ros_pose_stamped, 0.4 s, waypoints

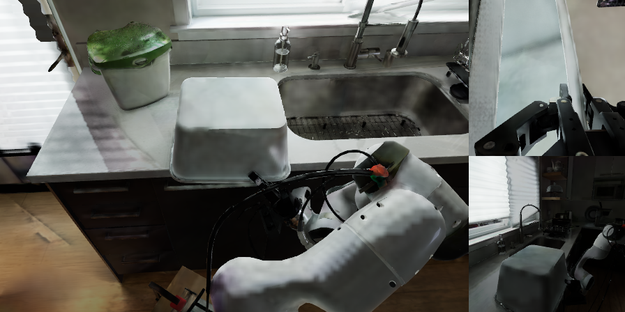R 392 212 35, -12 74 66, -74 -51 43, 15. Camera -118 -4 705, 60 33 -73, 48 -88 0
pose: {position: {x: 0.3916, y: 0.2122, z: 0.0348}, orientation: {x: -0.218, y: 0.349, z: 0.842, w: 0.350}}
gripper: {position: 0.0149}

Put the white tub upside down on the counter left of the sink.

pose: {position: {x: 0.3910, y: 0.2123, z: 0.0348}, orientation: {x: -0.218, y: 0.349, z: 0.842, w: 0.350}}
gripper: {position: 0.0394}
